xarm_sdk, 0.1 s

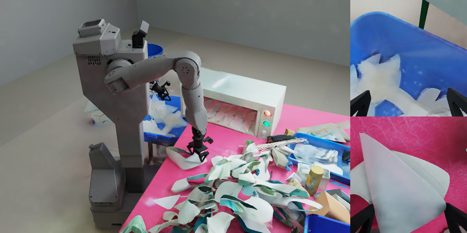R 441 -293 66, 0 -1 -100, 59 -81 0, 84. L 250 450 44, 71 14 -69, 20 -98 0, 90. Base. Camera 320 -1687 1315, -1 83 -56, 100 1 0
right.set_servo_cartesian([441.0, -292.8, 66.4, 179.7, 0.2, 36.3])
right.set_gripper_position(792)
left.set_servo_cartesian([249.8, 450.2, 44.5, -180.0, -46.1, 11.6])
left.set_gripper_position(846)
base.move(0.0, 0.0, 0.0)

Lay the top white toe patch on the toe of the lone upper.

right.set_servo_cartesian([441.3, -292.6, 66.7, 179.7, 0.2, 36.3])
right.set_gripper_position(850)
left.set_servo_cartesian([249.8, 450.2, 44.7, -179.9, -46.2, 11.5])
left.set_gripper_position(844)
